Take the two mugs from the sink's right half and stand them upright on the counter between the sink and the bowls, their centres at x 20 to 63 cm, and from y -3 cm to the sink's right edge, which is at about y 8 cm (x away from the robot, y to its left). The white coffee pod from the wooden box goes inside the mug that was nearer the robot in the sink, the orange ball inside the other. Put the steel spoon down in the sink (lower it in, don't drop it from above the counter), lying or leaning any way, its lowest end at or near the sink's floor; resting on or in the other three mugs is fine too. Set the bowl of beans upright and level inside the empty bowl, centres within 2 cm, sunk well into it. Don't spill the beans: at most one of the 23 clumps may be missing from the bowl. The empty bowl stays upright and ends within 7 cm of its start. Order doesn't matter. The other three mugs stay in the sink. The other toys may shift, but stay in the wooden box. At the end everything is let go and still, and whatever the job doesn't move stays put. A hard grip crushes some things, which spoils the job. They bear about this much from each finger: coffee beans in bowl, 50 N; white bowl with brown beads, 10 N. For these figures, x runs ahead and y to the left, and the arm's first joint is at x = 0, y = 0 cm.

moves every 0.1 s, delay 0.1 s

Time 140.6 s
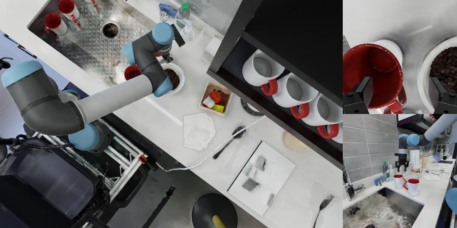C584 R491823350496600507554508416058

R567507458498491498500
R574509447497490498500
R576511437497490498500
R575511430497490498500
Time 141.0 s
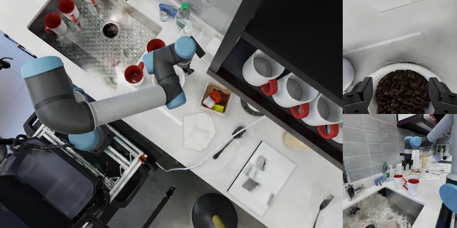C584 R516825333498600504563504423058

R569512427498489498500
R560511429498490499500
R548511435498491499500
R536509448498494500500
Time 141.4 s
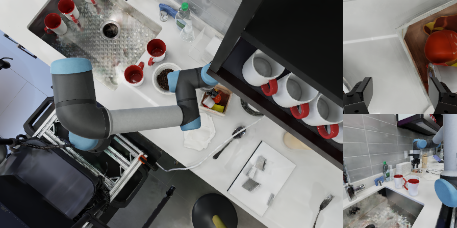C584 R538828308500600502572501431058

R522507466498496500500
R511504484
R503503495
R501502499
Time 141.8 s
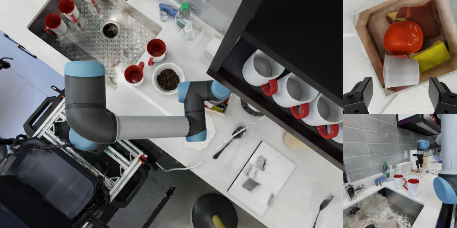C584 R544829299500600500575500434058

R501502500
R501502500
R500502500
hold
hold
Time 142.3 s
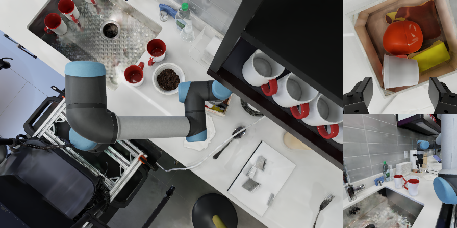C584 R544830299500600500575500434058

R500512500
R500532501500501500500
R499540501
R498527501
R498509501
